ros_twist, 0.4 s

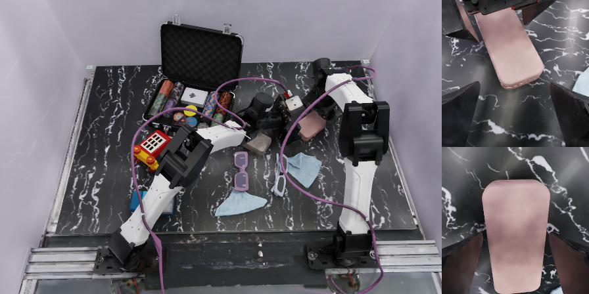R 482 -321 36, 24 -33 -91, -79 -61 1, 86. L 426 -216 59, 25 -91 -33, -96 -27 1, 87. Camera -180 29 965, 50 1 -86, -2 -100 -2

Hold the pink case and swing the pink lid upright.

right_twist: {linear: {x: -0.001, y: -0.001, z: -0.001}, angular: {x: 0.01, y: 0.01, z: 0.00}}
right_gripper: {position: 0.087}
left_twist: {linear: {x: 0.001, y: -0.001, z: -0.001}, angular: {x: 0.00, y: 0.00, z: 0.00}}
left_gripper: {position: 0.087}
